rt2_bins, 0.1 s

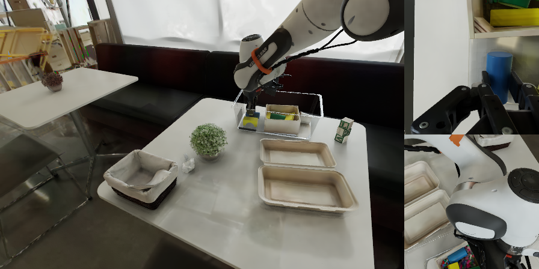R 683 -330 26, 4 -21 -98, -32 92 -21, 29. Camera 270 464 523, 56 -61 -56, -77 -64 -8

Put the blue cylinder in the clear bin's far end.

0 128 128 128 128 128 128 131
